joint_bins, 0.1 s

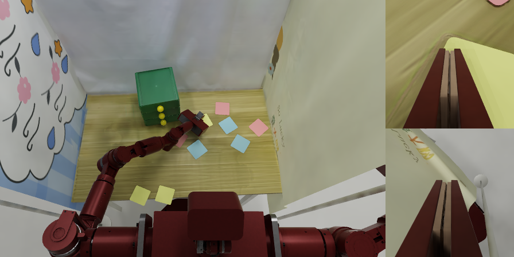R joints 6 24 62 -117 115 136 103, 264 -483 489, 29 1 -96, -65 -73 -21, 0. L joints 18 98 46 -42 -18 10 -96, 623 -13 19, 61 -46 -65, -65 -76 -7, 0. Camera -1 53 1313, 40 -1 -92, 0 -100 1

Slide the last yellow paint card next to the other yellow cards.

128 128 128 128 128 128 128 0 128 128 129 129 134 125 123 0
